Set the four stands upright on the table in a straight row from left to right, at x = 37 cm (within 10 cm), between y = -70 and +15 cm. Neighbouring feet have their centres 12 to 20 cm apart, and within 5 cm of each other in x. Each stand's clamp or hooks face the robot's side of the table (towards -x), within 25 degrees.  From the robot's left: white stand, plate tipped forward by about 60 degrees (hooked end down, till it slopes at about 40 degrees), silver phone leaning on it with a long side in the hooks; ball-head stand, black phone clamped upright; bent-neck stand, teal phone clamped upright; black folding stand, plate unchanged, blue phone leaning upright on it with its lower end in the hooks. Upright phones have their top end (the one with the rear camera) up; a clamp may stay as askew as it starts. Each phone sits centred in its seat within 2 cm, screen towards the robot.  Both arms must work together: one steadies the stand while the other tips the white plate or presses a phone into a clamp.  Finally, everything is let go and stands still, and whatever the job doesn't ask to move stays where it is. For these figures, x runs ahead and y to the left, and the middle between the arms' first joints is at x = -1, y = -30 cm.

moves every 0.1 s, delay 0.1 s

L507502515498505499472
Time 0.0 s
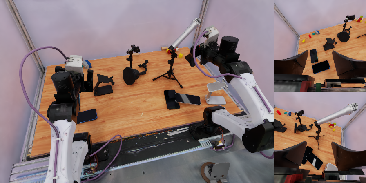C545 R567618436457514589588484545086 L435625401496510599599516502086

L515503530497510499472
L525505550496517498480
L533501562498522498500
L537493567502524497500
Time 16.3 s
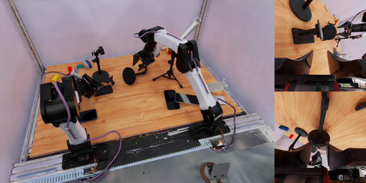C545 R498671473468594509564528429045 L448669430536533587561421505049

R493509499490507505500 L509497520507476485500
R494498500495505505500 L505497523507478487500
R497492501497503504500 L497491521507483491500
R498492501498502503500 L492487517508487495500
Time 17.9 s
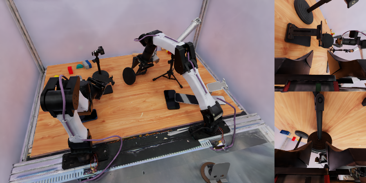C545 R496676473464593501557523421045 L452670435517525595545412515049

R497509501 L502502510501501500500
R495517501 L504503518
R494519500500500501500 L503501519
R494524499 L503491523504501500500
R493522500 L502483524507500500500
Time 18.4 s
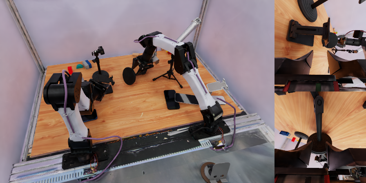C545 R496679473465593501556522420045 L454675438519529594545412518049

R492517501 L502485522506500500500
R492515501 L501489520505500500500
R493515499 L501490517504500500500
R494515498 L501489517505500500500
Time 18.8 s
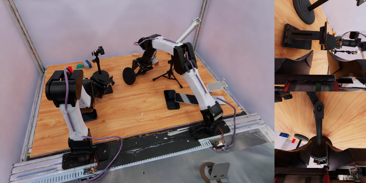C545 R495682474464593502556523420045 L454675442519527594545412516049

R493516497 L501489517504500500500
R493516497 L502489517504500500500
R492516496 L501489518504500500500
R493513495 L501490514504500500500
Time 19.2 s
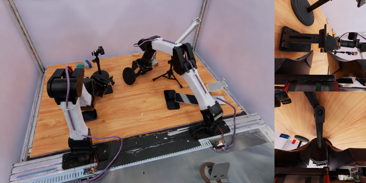C545 R495685475464593502555523420045 L455675445519526595545412516049

R493510494 L500491511504500500500
R494508494 L500490509504499500500
R494507493 L500489508504500500500
R495507493 L500489508503500500500
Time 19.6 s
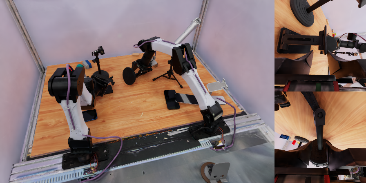C545 R495686475463593502555524420045 L455675446519526595545412516049

R495507493 L500489508503500500500
R495505494 L501490507
R496502497 L500494504
L500498501
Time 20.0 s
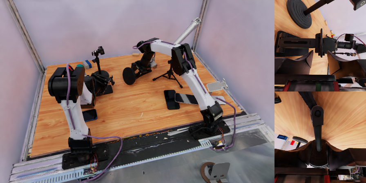C545 R493687473464593501556523420045 L455673447518524595545412513049

hold
hold
hold
hold
R501500500499501500460 L500499500500500500460
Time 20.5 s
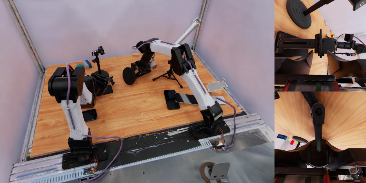C545 R493688473463593502556523421045 L455673448518524595545412513049

R502500500499501500460 L500500500500500500460
R501500500500501500468 L500500500500500500463
R501500501500501500484 L500500500500500500491
R501500500500501500484
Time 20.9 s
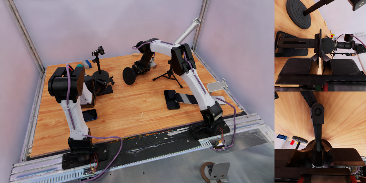C545 R493688473464593501556523420017 L455673448518523595545411513005

R501500500500501500484
hold
hold
R501490500
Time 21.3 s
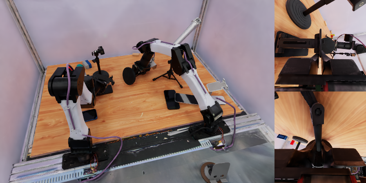C545 R493688473463593502556524420017 L455673448518523595545412513005

R501479500
R501468500
R500458500
R498448502
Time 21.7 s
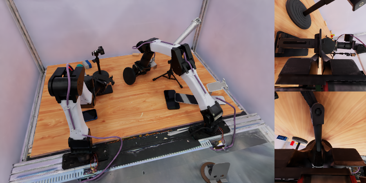C545 R494687472467594499556519419017 L455673448518523595545412513005

R496441503504499503490
R499431507510498505490
R503427507515498505490
R512420501516497505490
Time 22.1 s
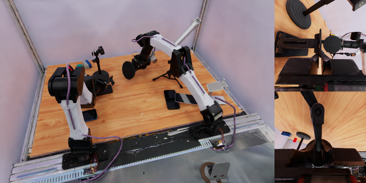C545 R493676475466594503555523420017 L455673448518523595545412513005

R515402497519496507490
R520382491522494510490 L500490499
R524372485523492511490 L500480499
R526375478525490510490 L501469499
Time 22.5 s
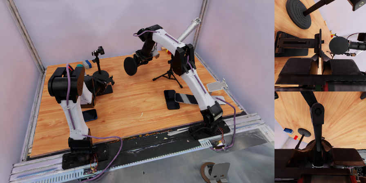C545 R498660472465593510557529423017 L455672447518525595545412515005

R525385475526489508490 L501460501
R516401473529487506490 L511455506504507500496
R508411473531485504490 L520457509504514500496
R500424476533485503490 L531467509503522500496
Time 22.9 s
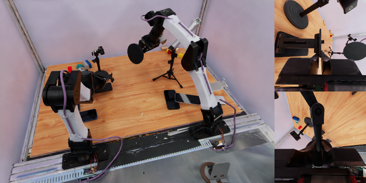C545 R505637466462590523562543434017 L456663448520526594545412515005

R489429479536483503490 L539475506502528501496
R486436481537483503490 L544481503503531501496
R486436487539483505490 L545486502503532501496
R489438492540484506490 L546492501502533501496
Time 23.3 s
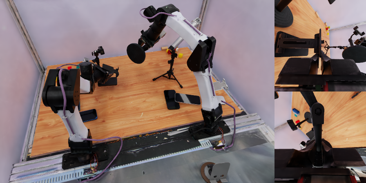C545 R502631458463587531573549452017 L464657450539526588546412505005

R490437495541484507490 L545493500502533501496
R489437496543484508490 L544491499503534501496
R488438497543484508490 L544490498504534500496
R488440498544485509490 L543492496504534500496
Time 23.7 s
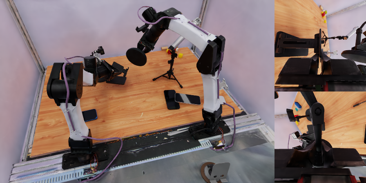C545 R501629451460581543581553476017 L476657451562527573546411494005

R488439500544485509490 L543494494504534500496
R488439501544486510490 L543496491503534500496
R488437502544486511490 L543497490503534500496
R489436502545486512490 L542499488503534499496
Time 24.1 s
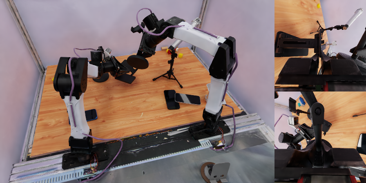C545 R501630446455572553586551503017 L489656452581527553543412480005

R490435501545486512490 L542501487502534499496
R491433500545486512490 L542504484502534498496
R490431500545487513490 L542506483501533498496
R491430499545487514490 L543510479501533497496
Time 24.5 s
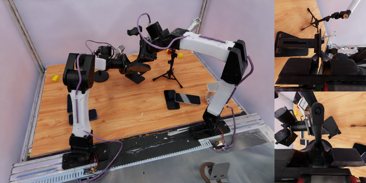C545 R501633441447559561584543533017 L504657451593527525535413466005

R492430498544487515490 L542514478500532496496
R494429496544487515490 L533519479499527496496
R494427495544488516490 L524523480499522496496
R494426493545488516490 L511524483498515496496
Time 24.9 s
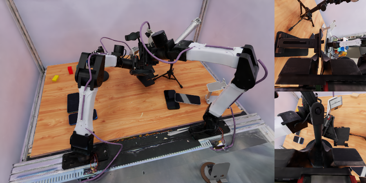C545 R502635436437546563578530556017 L517663448596528502526413458005

R495426491544488517490 L503521488499510495496
R496426491544488518490 L498514492500507494496
R497425490542489518490 L498510494501506494496
R496424491538490519490 L498509494501506494496
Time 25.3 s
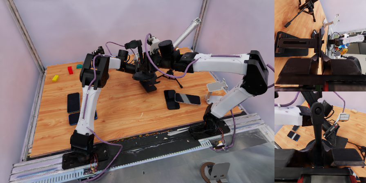C545 R504637431429532562568512572017 L518669446596528498525413458005

R494422491535491520490 L498512493500506494496
R493422496528494521490 L498511492499506495496
R493423499523496521490 L498508492499505495496
R493424501519498520490 L498503491499505495496
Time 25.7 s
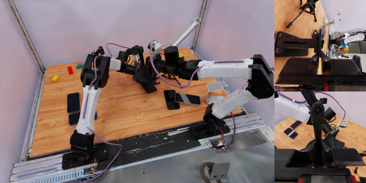C545 R504636428424524561563501578017 L518672447596528497524413457005

R493427501517499520490 L498501491499505494496
R494430501515499520490 L498502491499505495496
R494430501515499520490 L497502491499505495496
R495433502514499520490 L498501491498505495496
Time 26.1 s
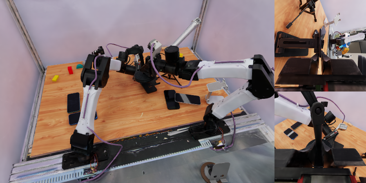C545 R504634428423520560561498579017 L518672446596527496523413456005

R495440502512500518490 L498501493498504496496
R494451502509500515490 L498501496499502497496
R494463502506500512490 L497500499
R496477502504500508490 L498500501
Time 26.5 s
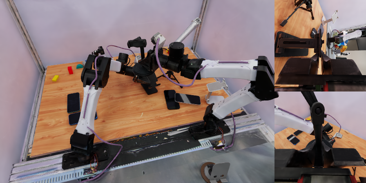C545 R502621428421505561561498580017 L518672444597523492517412456005

R498489502502500504490
R499498502
hold
R500503501
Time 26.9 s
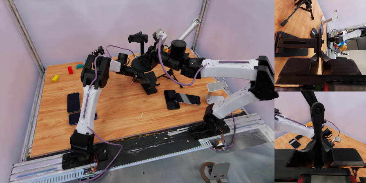C545 R502617429420500561561499580017 L517672444597522492517412456005

R500503502
R500503502
R500503501
R500503501
R500503501
R500503501
